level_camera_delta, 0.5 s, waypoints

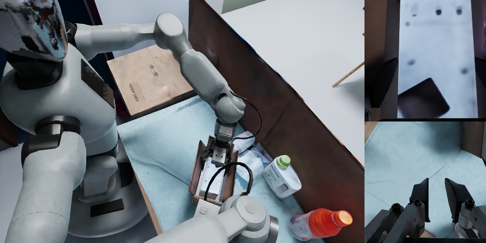R 116 749 63, 1 100 4, 37 -4 93, 21. L 126 874 284, -14 85 -51, -96 0 27, 86. Camera 1005, 0 86 52, 100 0 0

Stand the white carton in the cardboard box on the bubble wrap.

R500500500500500500501 L499495499499500500501
